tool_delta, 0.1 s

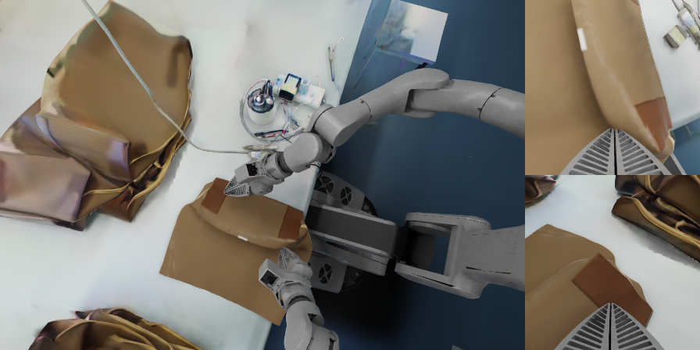R -104 859 136, -67 71 -19, -27 0 96, 0. L 66 871 -46, -7 90 43, 55 -33 77, 0. Camera 942, 0 98 21, 100 0 0

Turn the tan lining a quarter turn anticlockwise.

R502504496500500500500 L503509501499500500500
